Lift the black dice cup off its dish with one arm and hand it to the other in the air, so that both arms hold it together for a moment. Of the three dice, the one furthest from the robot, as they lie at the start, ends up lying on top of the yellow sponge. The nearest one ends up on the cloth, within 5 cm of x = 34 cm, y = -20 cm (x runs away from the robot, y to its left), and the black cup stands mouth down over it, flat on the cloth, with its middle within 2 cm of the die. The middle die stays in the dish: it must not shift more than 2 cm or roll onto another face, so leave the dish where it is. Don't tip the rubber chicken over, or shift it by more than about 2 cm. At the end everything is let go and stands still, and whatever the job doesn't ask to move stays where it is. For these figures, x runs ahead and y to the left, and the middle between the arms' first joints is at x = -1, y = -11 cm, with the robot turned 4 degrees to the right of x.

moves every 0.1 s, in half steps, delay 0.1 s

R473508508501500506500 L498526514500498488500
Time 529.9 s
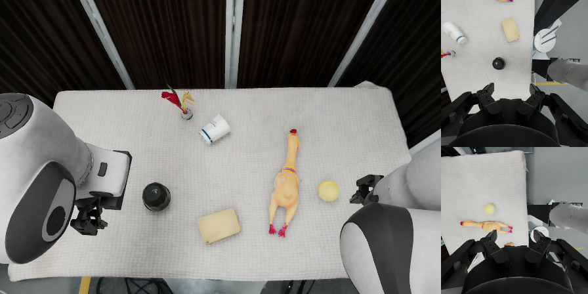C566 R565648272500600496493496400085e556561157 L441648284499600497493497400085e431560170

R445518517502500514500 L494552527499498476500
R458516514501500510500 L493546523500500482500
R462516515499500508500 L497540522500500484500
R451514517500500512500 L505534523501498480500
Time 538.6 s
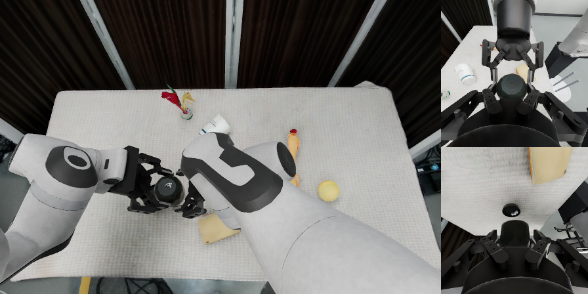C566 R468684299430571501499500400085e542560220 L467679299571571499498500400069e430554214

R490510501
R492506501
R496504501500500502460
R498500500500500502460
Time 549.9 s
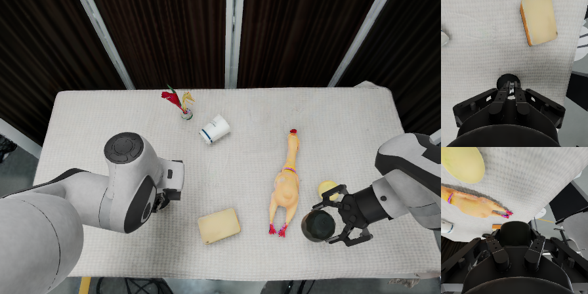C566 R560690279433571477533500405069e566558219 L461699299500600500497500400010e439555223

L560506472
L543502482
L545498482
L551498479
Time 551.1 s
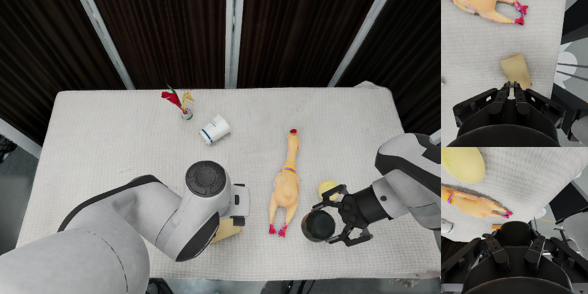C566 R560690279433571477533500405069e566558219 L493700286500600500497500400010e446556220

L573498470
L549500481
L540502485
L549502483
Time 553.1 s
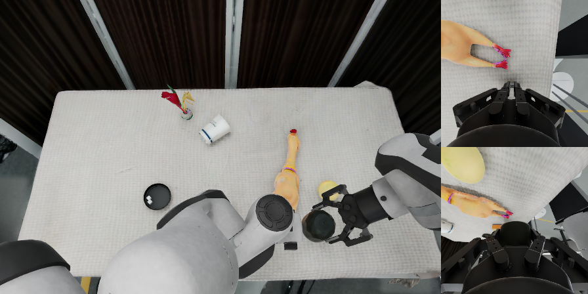C566 R560690279433571477533500405069e566558219 L523716274500600499497499400010e465564231

hold
hold
hold
hold
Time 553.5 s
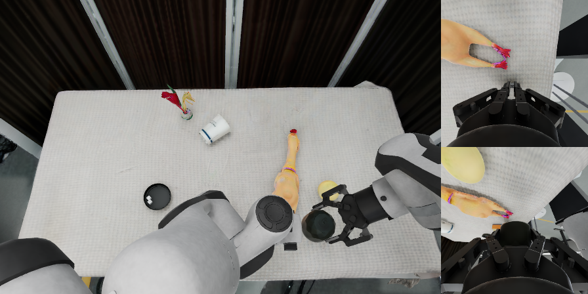C566 R560690279433571477533500405069e566558219 L523716274500600499497499400010e466565231

L500500502502500500520
L500500502502500500520
L500498500500500500520
L500494498500500500511
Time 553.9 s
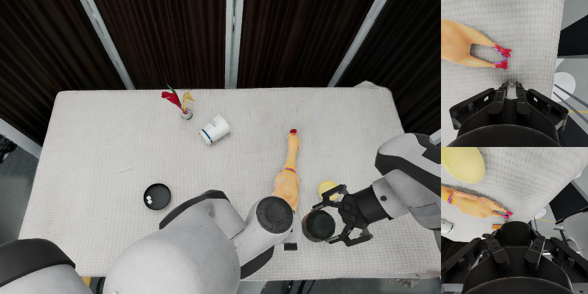C566 R560690279433571477533500405069e566558219 L523716274500600500497500400027e465564230

L500464500
L498436500
L483426504500494500540
L469440508498488500540
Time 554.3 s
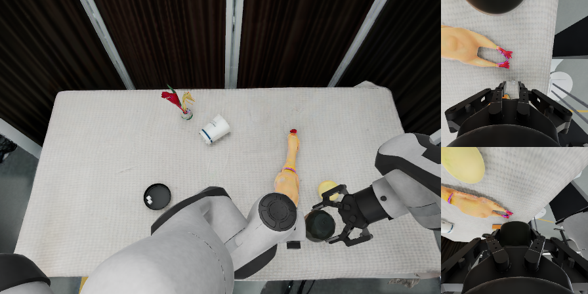C566 R560690279433571477533500405069e566558219 L522705275500600501499501400033e460561226

R473510494 L453472516498476500540
R445520490 L451486519500466500538
R452518493 L468496512500480502530
R454516496 L475498509500486500521
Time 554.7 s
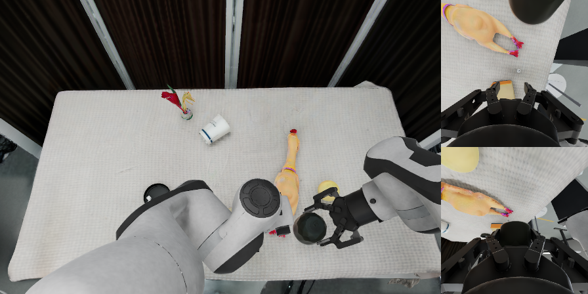C566 R552693277434571476534499406069e565558218 L513702279500600500517500401067e454558223

R452514495 L472498512500480500513
R431524488 L457498516500476500500
R448522493 L472496510502486500500
R456518496 L477496509500486500500
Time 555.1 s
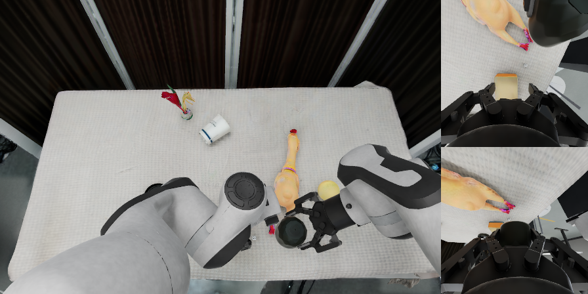C566 R543696275433571476533500406069e562558219 L508702281500600500529500404080e452557222

R450520493 L470498512500480500500
R431528488 L457498518500476500500
R448522493 L470496510502484500500
R456518498 L468496512500480500500
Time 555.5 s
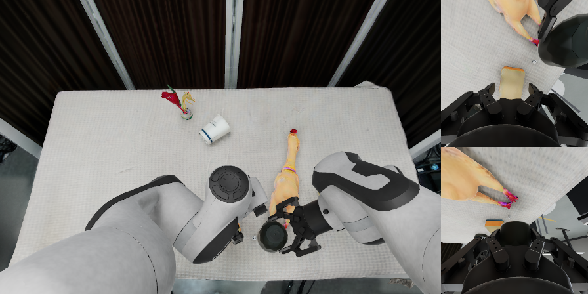C566 R531700273433571476533500406069e559558220 L501702284500600500543500410080e450557222

R450520495 L453498520500468500500
R457520492 L457498518500478500500
R482512498 L460496515502480500500
R507498505 L460498515500470500500
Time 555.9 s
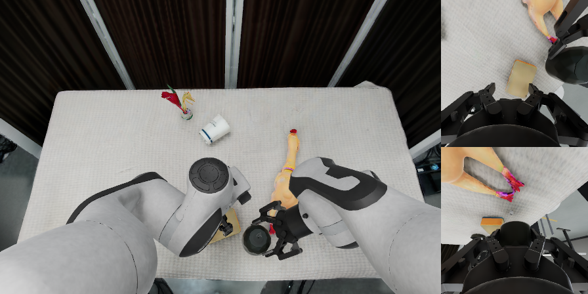C566 R523703272434571476533500406069e556559222 L493702288500600500558500419080e447556222

R506496503 L436498527500462500500
L433498529500462500500
L442496524502464500500
L444498523502464500500
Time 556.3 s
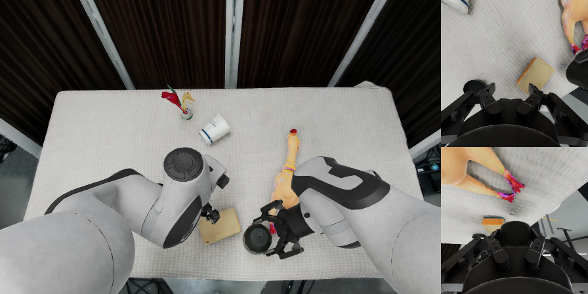C566 R523703272433571477533500406069e556559222 L480702294500600499581500441080e444556223

L440498526502464500500
L438498526500464500500
L440498526500464500500
L442498526500464500500
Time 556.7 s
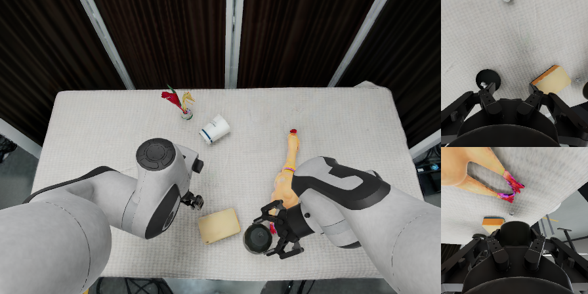C566 R524703272433571477533500405069e557559222 L468702299500600500593500462080e441556224

L444500527500464500500
L448502523500466500500
L470502514500480500500
L481512509500480500500
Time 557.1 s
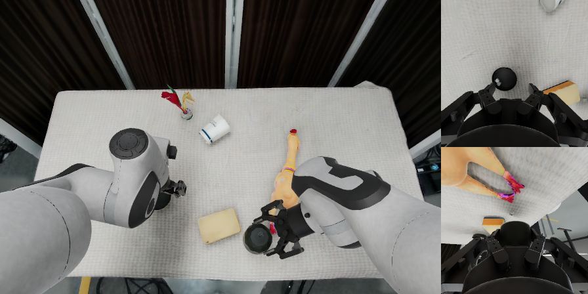C566 R524703272433571477533500405069e557559222 L456702304500600500599500487080e440556226

L484520510500474500500
L478522511500478500500
L489518507500486500500
L500514502500492500500
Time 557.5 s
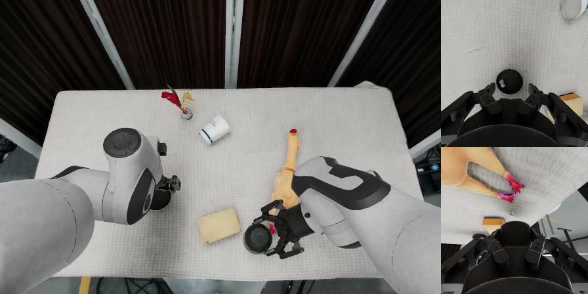C566 R524703272433571477533500405069e557559222 L452706306500600500600500503080e441558230

L502518502500494500500
L502516502500494500500
L500514502500494498500
L500512502500494498500
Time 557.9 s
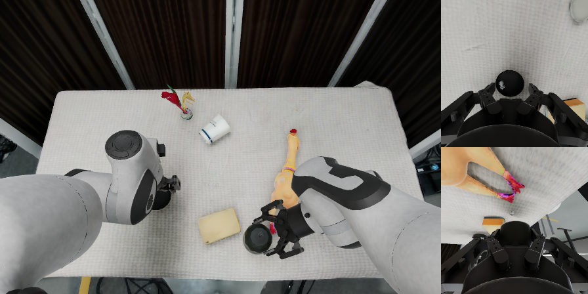C566 R524703272433571477533500405069e557559222 L452709306500600500600500507080e443559233

L500514502500494500500
L502508502
hold
hold
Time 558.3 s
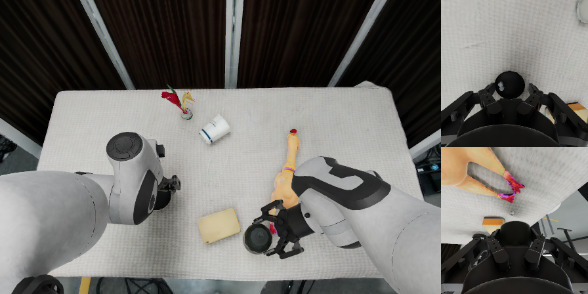C566 R524703272433571477533500405069e556559222 L452711306500600500599500510080e444560235

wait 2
R500518500
R500536500
R500532500
R497528504
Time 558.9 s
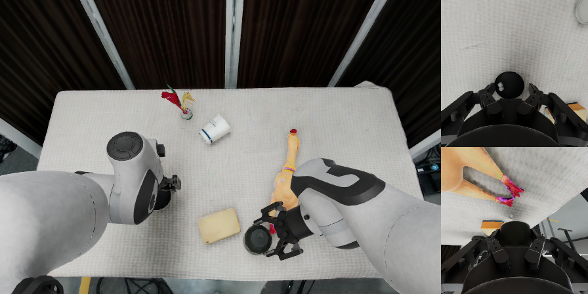C566 R524707272433571477533500405069e556560225 L452711306500600500599500511080e444560235

R497520506
R500528500
R500522500
R499514504
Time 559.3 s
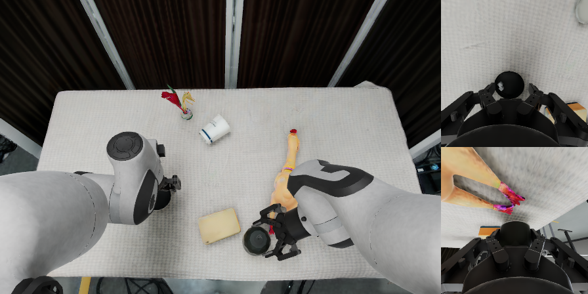C566 R524712272433571477533500405069e555563230 L452711306500600500599500511080e444560235

R497512504
R498518500
R500518502
R500516502
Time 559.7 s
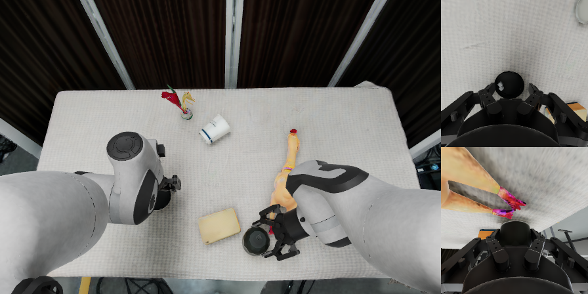C566 R524714272433571477533500405069e554564233 L452711306500600500599500511080e444560235

R500510502
R498506502
R498502502
hold
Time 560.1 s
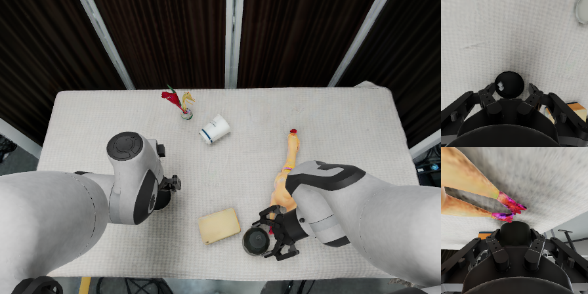C566 R524715272433571477533500405069e554565234 L452711306500600500599500511080e444560235

hold
hold
R500502502500500500516
R500502502500500500516
R502500502500500500516
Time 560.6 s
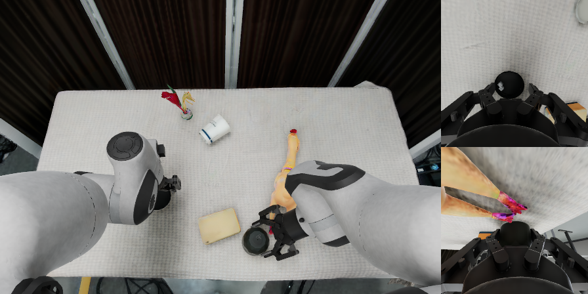C566 R524716272433571477533500405072e554565234 L452711306500600500599500511080e444560235

R502498500500500500510
R517482506
R533464511
R548436515
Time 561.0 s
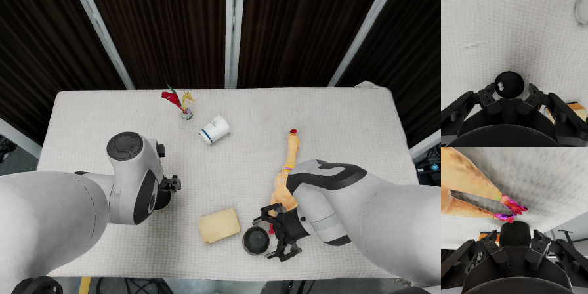C566 R526714273433571477532500405085e555564233 L452711306500600500599500511080e444560235

R555424514
R544414506
R532412502
R521424497
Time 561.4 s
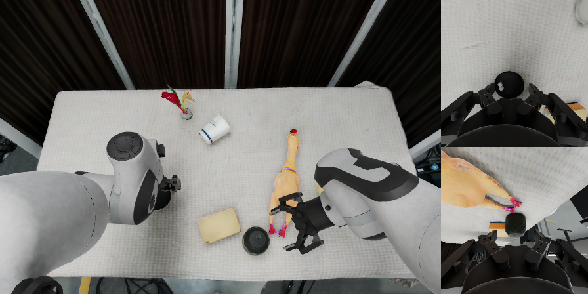C566 R536696277433571478532501405084e560558220 L452711306500600500599500511080e444560235

R517440496
R511472495
R503492496
R501502496
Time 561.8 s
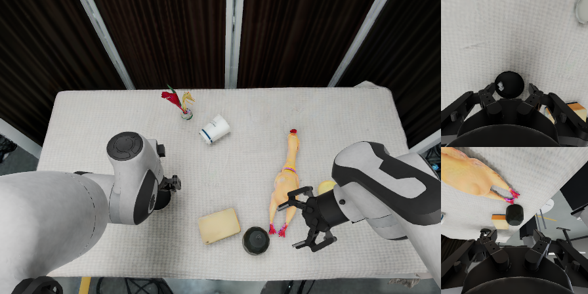C566 R538688277433571478532501405084e562555211 L452711306500600500599500511080e444560235

hold
hold
hold
L502506498500510500487
L505514497500522500487
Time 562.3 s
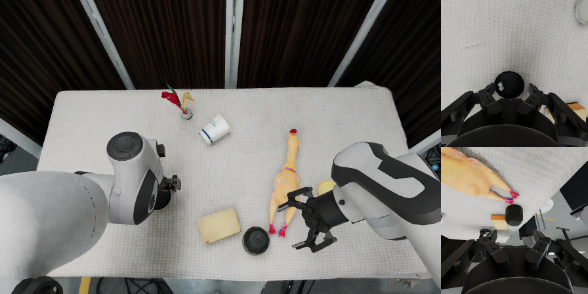C566 R538688276433571477532500405084e562555211 L453711306500600500600500509079e444560235

L502520498500516500490
L497520504
L499518504
L501516504
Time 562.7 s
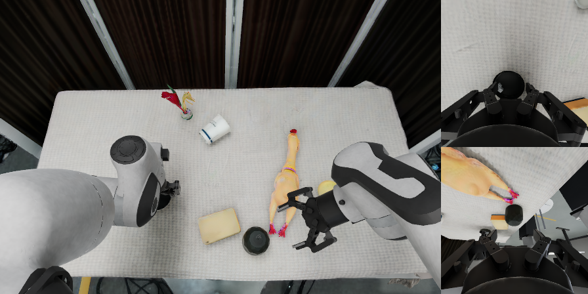C566 R538688276433571477533500405084e562555211 L453714305499600499600501501067e445561237

L499514504
L499508504
L503502508
L506504513
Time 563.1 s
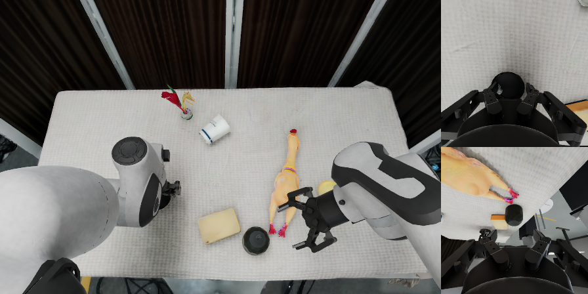C566 R538688276433571477533500405084e562555211 L453715306500600500600500500067e446562239

L509502511500500500492
L507500507500500500492
L508498499500500500487
L509500495500500500492
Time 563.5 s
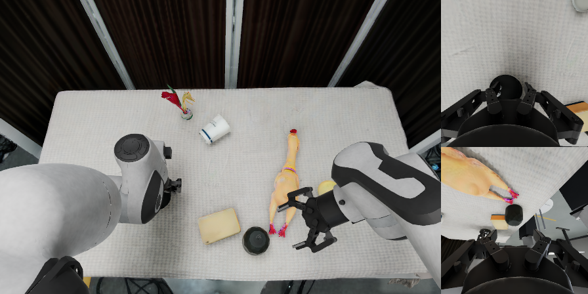C566 R538688276433571477533500405084e562555211 L455715307500600500600500500056e446562239

L507500495500500500487
L501500496500500500492
L498490498500500500495
L500482498
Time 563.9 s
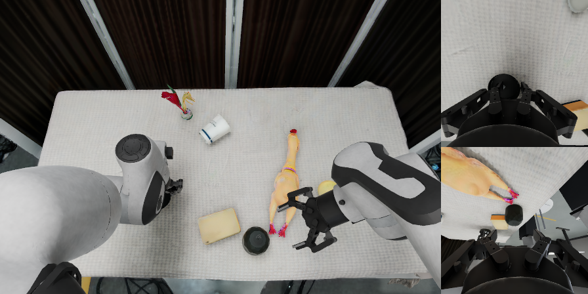C566 R538688276433571477533500405084e562555211 L456714307500600500600500500043e446561237

L492478497
L484484496
L479498493500508500479
L484504496500516500479
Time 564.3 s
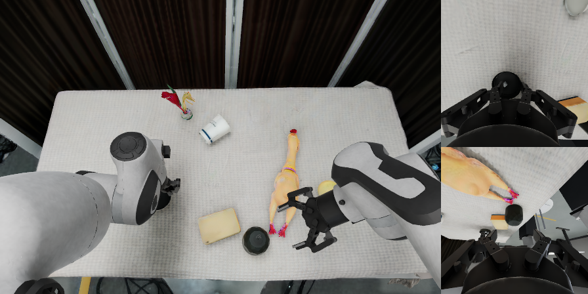C566 R538688276433571477533500405084e562555211 L454711306500600500600500499042e444560235

L488504498500514500482
L488502498500514500491
L486504498500516500500
L484504498500516500500
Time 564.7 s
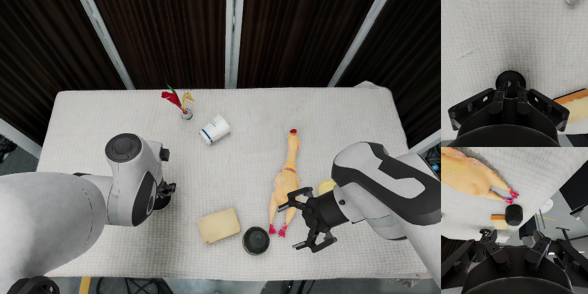C566 R538688276433571477533500405084e562555211 L451711305500600499599500486022e443560235

L492502501502508500500
hold
hold
hold
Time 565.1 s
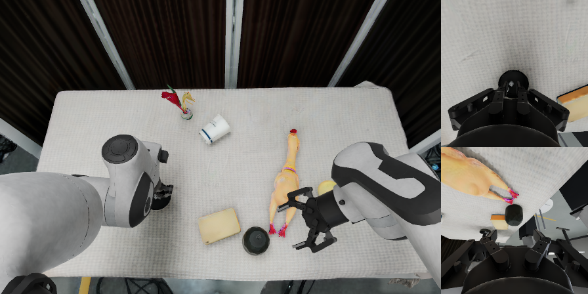C566 R538688276433571477533500405084e562555211 L450711305500600500599500483022e442560235

hold
L496502501
L492502501
L494508501
L498514502
L500514502
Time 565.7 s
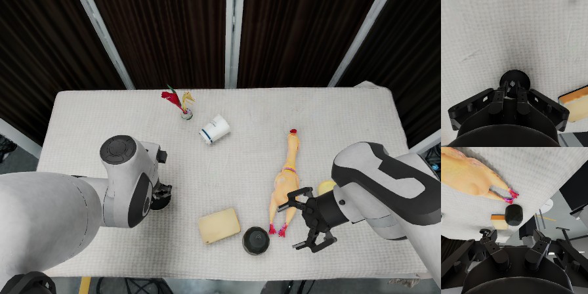C566 R538688276433571477533500405084e562555211 L449712305499600500599501483022e443560235

L500514502
L499512504
L502512502
L501510504500500500478
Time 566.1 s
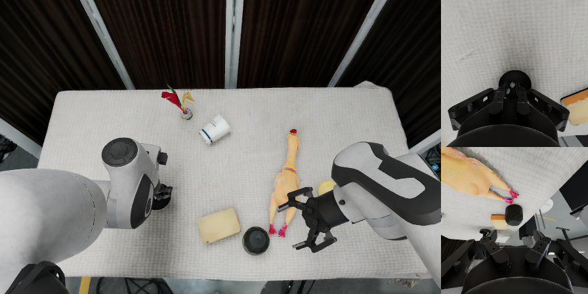C566 R538688276433571477533500405084e562555211 L449714305499600500599501483022e443561237

L499504504500500498478
L499502504500500498482
L500502502498500500487
L500502500500500500487
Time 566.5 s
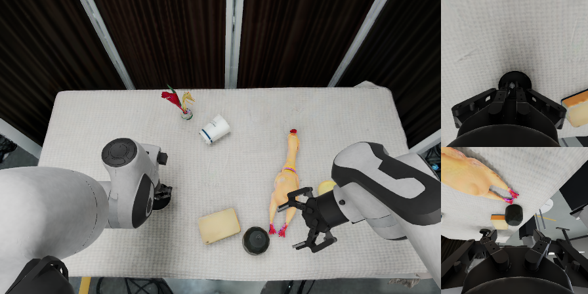C566 R538688276433571477533500405084e562555211 L449715305500600500599500483013e444561238

L500502500500500500487
hold
hold
hold
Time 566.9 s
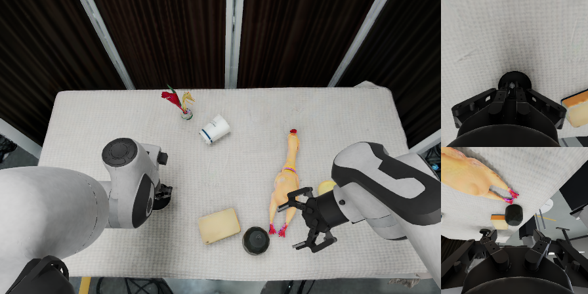C566 R538688276433571477533500405084e562555211 L449715305500600500599500483013e443560236

L500474500
L500446500
L524420489
L546416474
L565456467
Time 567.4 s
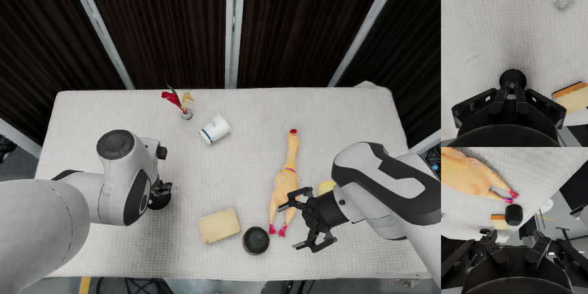C566 R538688276433571477533500405084e562555211 L452704304501600500599500483013e440557229

L565486469
L561506470
L562500472
L562496472
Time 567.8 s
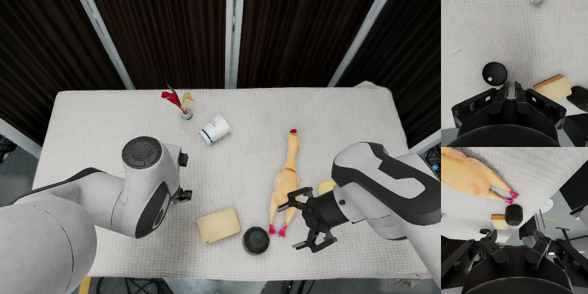C566 R538688276433571477533500405084e562555211 L466701298500600500598500483013e440555222

L563494470
L537496481
L537496483
L545496480
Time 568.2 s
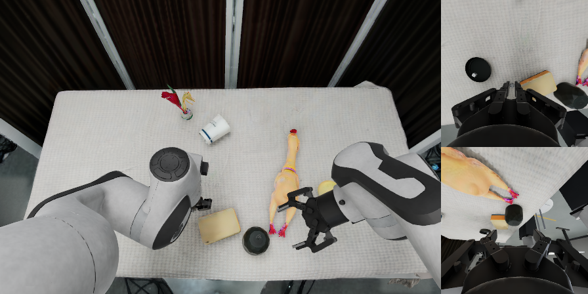C566 R538688276433571477533500405084e562555211 L477701293500600500599500483013e442555221

L569496469
L543496482
L532502486
L534504485
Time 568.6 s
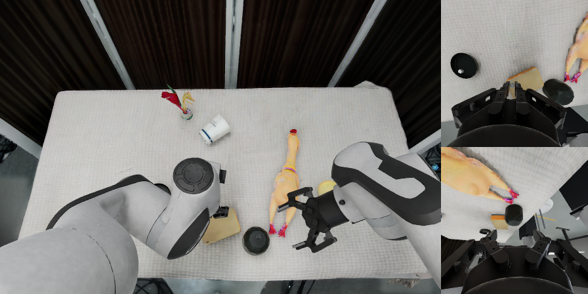C566 R538688276433571477533500405084e562555211 L487701288500600500599500483013e445555220

L552506477
L543504484
L519502495
L508508499
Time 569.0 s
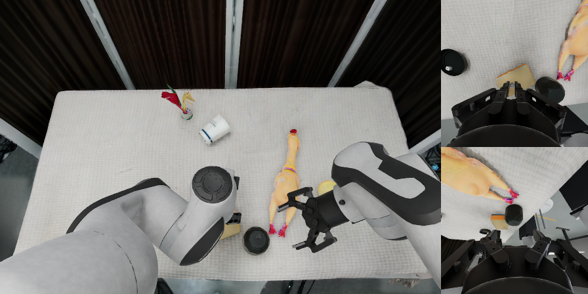C566 R538688276433571477533500405084e562555211 L495702284500600500598500483013e447556221

L506516499
L506520499
L506516499
L506510501
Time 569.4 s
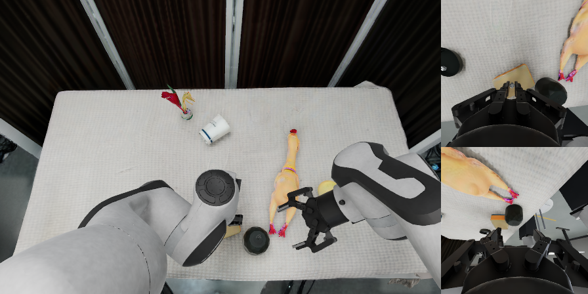C566 R538688276433571477533500405084e562555211 L496705284500600500598500483013e449557224

L504510501
L504512501
L504510499
L504504501
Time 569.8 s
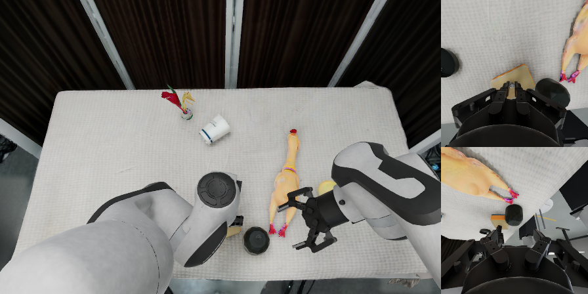C566 R538688276433571477533500405084e562555211 L497708284500600500598500483013e451558226

L504498501
L502496502
hold
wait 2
L500496500500500500517
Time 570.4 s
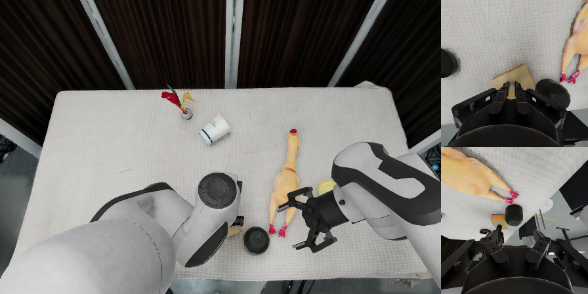C566 R538688276433571477533500405084e562555211 L497708284500600500599500483013e452558226

L500496500500500500517
L500496500500500500517
L500496500500500500509
L500476498
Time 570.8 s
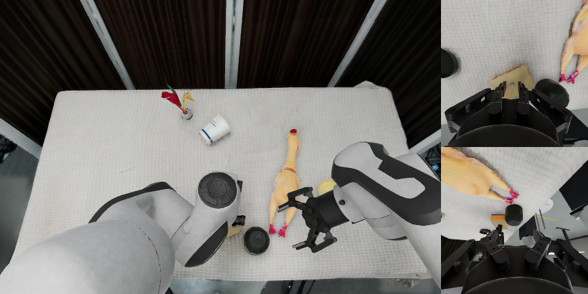C566 R538688276433571477533500405084e562555211 L497708284500600500599500483030e450557224

L500456498
L498428498
L498418498
L498428500
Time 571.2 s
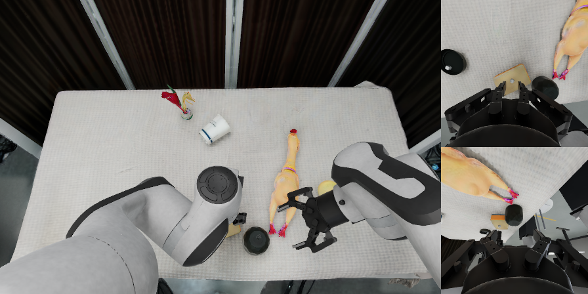C566 R538688276433571477533500405084e562555211 L497695284500600500599500483030e445555217

L498446500
L498478500
L500496500
hold
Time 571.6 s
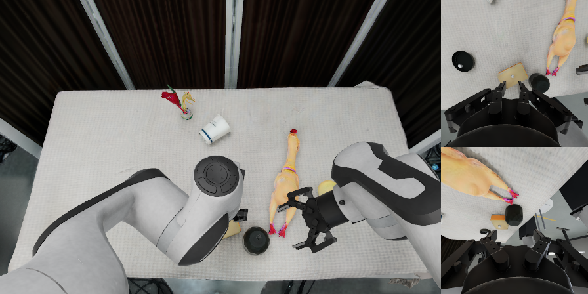C566 R538688276433571477533500405084e562555211 L497688284500600500599500483030e439553211

hold
hold
hold
hold
hold
